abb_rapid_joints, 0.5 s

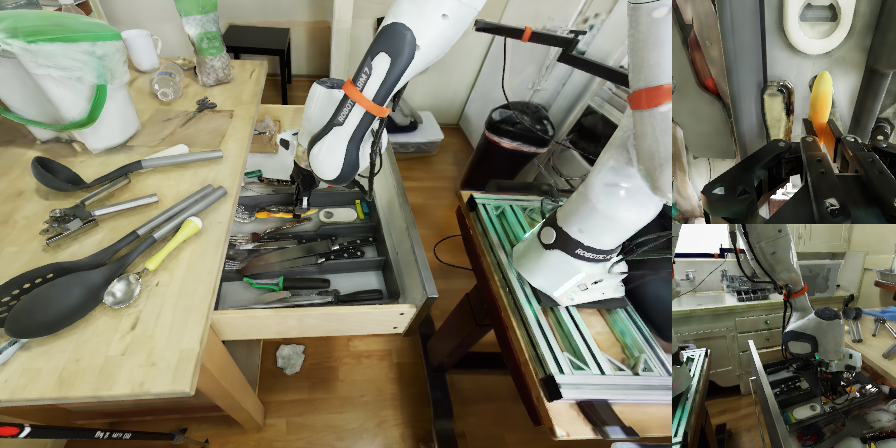R joints -25 35 9 -126 15 173 -42, 569 -165 -149, 24 4 -97, -14 99 1, 15. Camera 486 372 419, -3 -66 -75, -100 -2 5
MoveAbsJ [-25.5,34.8,9.3,-126.2,15.0,173.2,-41.5], vmax, fine, tool0;
g_MoveTo 14.8;

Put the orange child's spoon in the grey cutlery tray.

MoveAbsJ [-27.8,37.3,11.2,-125.6,15.6,176.7,-43.0], vmax, fine, tool0;
g_MoveTo 27.0;
